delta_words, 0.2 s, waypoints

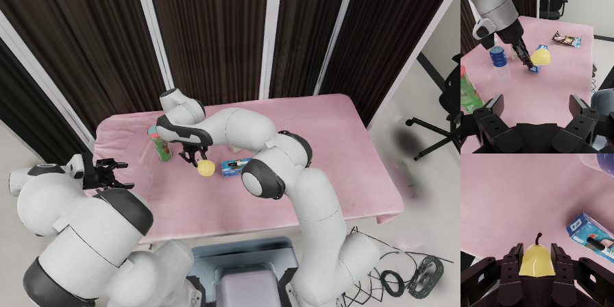R -158 985 628, 25 92 -30, 74 2 67, 36. L -386 846 483, 76 53 37, 44 -1 -90, 85. Camera 1135, -2 83 56, 100 3 0

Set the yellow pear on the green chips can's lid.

R right 7 up 14 near 4 cw 15 tipright 2 close 36 L tipaway 0 open 1
